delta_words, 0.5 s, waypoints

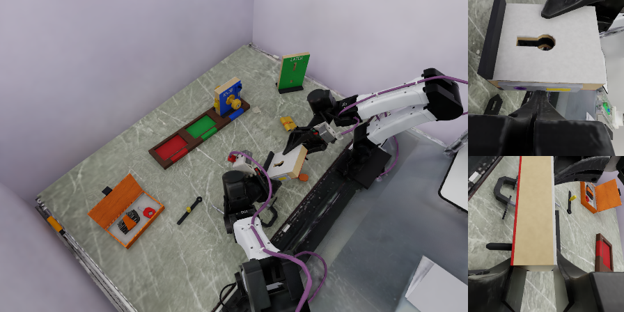R 187 804 519, -58 21 -78, -69 -63 35, 30. L 134 810 425, 61 28 74, 59 -78 -19, 0. Camera 939, 0 84 54, 100 0 0

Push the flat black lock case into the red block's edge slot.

R right 0 tipaway 0 close 30 L left 5 up 3 near 6 tipaway 1 ccw 1
